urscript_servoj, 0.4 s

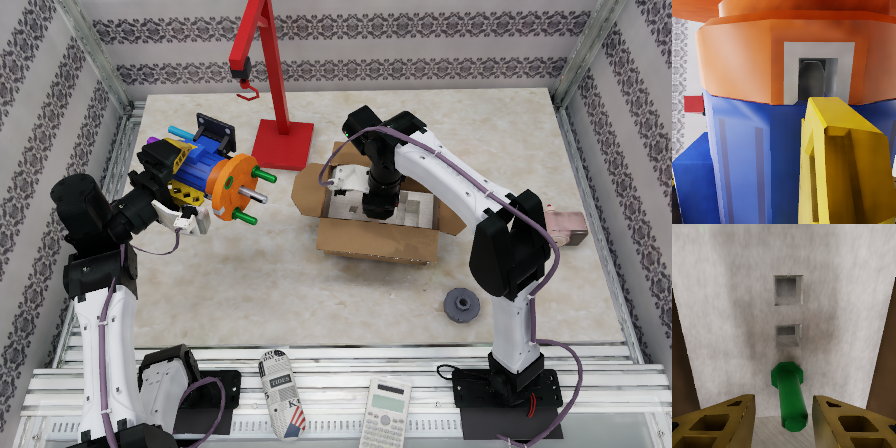R joints 35 116 106 -74 1 -47, 338 -69 138, 11 4 -99, 98 -15 10, 27. L joints 20 48 46 -11 52 98, 289 254 329, 80 -58 -14, -13 6 -99, 86. Camera -169 3 956, 49 2 -87, 0 -100 -2
servoj([0.6141, 2.0165, 1.8507, -1.2880, 0.0225, -0.8120]) # right
rq_move(180) # right
servoj([0.3437, 0.8348, 0.8037, -0.1866, 0.9138, 1.7163]) # left
rq_move(19) # left

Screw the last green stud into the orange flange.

servoj([0.6162, 2.0407, 1.8547, -1.3013, 0.0536, -0.8019]) # right
rq_move(178) # right
rq_move(130) # left
